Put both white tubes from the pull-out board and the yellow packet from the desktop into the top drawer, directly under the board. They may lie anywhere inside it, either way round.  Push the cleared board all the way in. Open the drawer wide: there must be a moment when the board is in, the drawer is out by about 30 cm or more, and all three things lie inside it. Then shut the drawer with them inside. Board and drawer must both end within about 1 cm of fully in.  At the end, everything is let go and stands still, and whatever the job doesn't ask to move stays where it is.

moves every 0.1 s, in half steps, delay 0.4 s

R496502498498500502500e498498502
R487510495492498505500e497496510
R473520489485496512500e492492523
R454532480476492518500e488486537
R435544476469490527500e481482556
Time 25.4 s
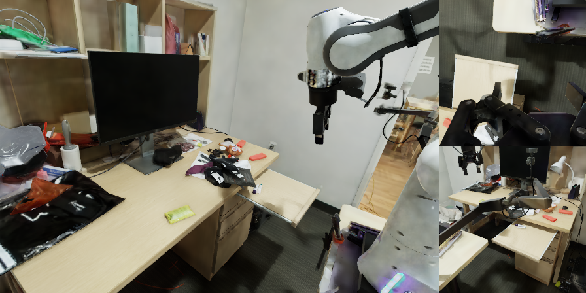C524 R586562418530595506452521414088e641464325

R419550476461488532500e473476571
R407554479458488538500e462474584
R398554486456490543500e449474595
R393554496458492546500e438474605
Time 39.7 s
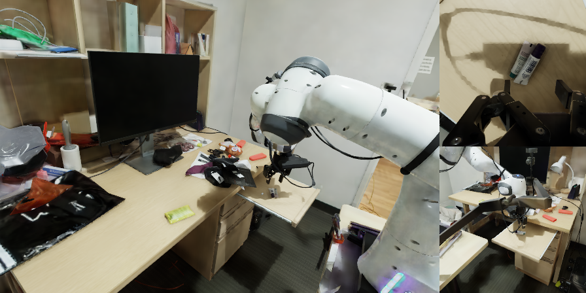C524 R581652489498600508404501471064e547528387

R504502498
R506502497
R506500497
R506500497
hold
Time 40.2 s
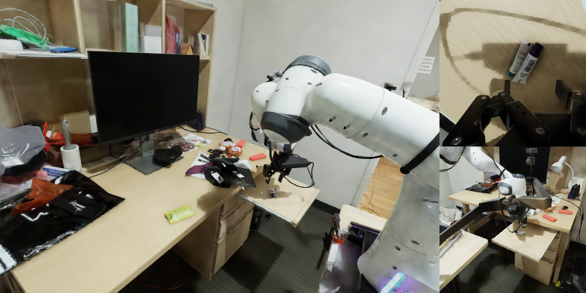C524 R580652489497600508404500471064e547527388

hold
hold
hold
hold
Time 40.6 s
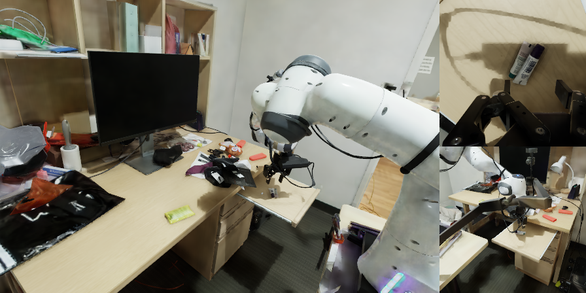C524 R581652489498600508404500470064e547527388

R504510498500514500500
R507520493500528500500
R511530491500542500500
R513538489500550500500
R513542491502548500500
R514546495502544500500
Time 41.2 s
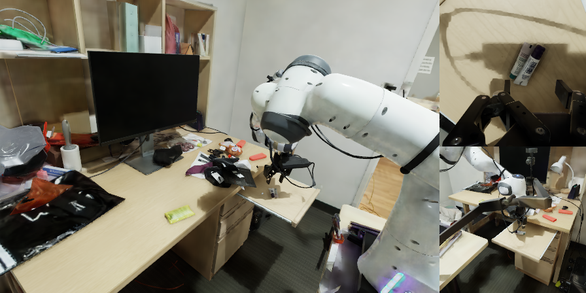C524 R581652488498600508404500472064e547527388

R510546501502532500500
R507542505502520500500
R503538512502512500500
R502530516502508500500
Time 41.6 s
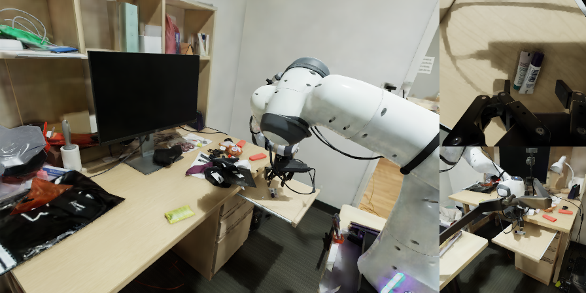C524 R583656486499600508400500492064e547528387

R500530518502506500500
R498530518502506502500
R498534516502506502500
R498534516502506502500
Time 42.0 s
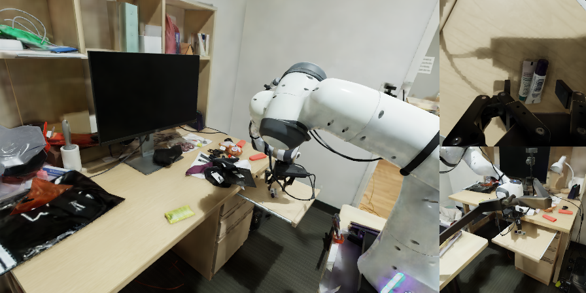C524 R584660484501600508400501500064e546531388

R500530516502506500500
R500524516
R500520516
R497516514
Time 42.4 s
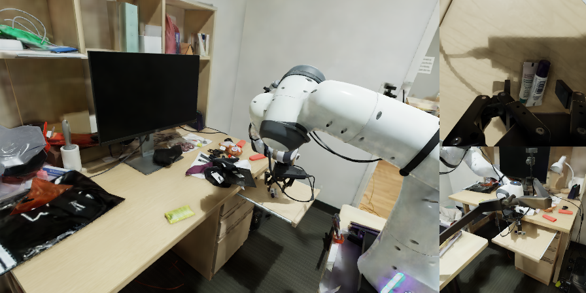C524 R584662485500600508400500501064e547532388

R497516514
R499514512
R501512508
R502506504
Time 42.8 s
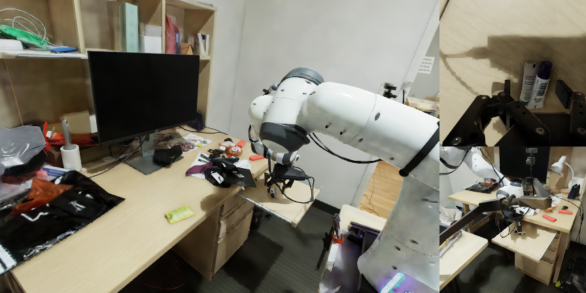C524 R584664485501600508400501501064e547534389

hold
hold
R498496500
R498496500
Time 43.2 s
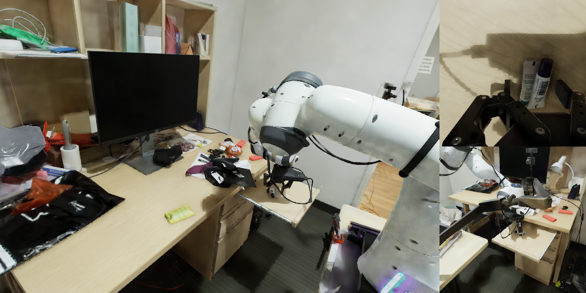C524 R584665487501600508400500503064e547536389

R498496498
R498496498
R500496498
R500496498
R500496498
R500496498
R500496498500500502460
R500496498500500502460
R500496498500500502460
R500496498500500500460
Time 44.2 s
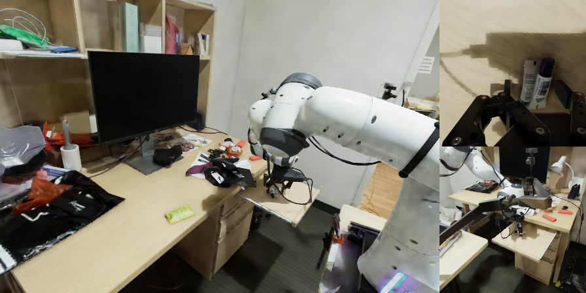C524 R584666487501600508400501503064e547537390

R502498496500498500460
R504500496500498500466
R503502494498498500467
R501502494498498500469
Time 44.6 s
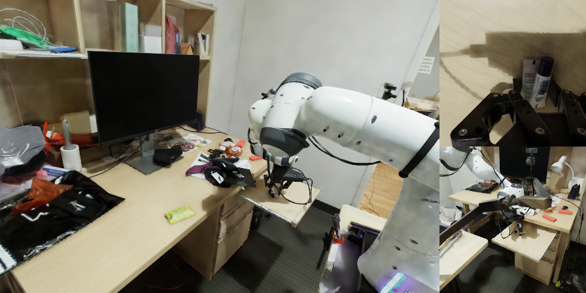C524 R584666487500600509400500504038e547536390

R502502496498498500469
R500502496498498500470
R500502496
R500502496
